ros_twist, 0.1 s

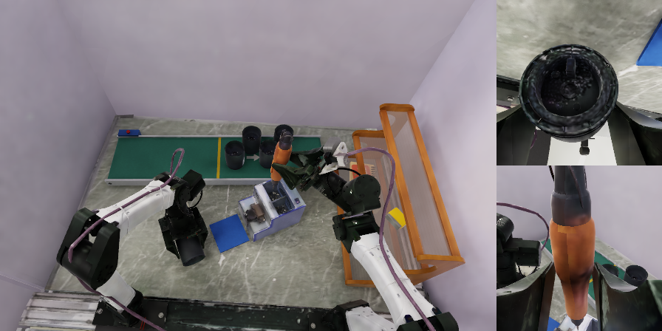R 324 -92 371, 52 82 24, 85 -53 -2, 37. L 183 157 76, -21 -6 -98, 47 -88 -5, 69. Camera -101 -22 985, 54 2 -84, 6 -100 2

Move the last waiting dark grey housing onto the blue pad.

right_twist: {linear: {x: 0.000, y: 0.000, z: 0.000}, angular: {x: 0.00, y: 0.00, z: 0.00}}
right_gripper: {position: 0.020}
left_twist: {linear: {x: -0.016, y: -0.021, z: -0.095}, angular: {x: 0.02, y: -0.03, z: 0.00}}
left_gripper: {position: 0.055}
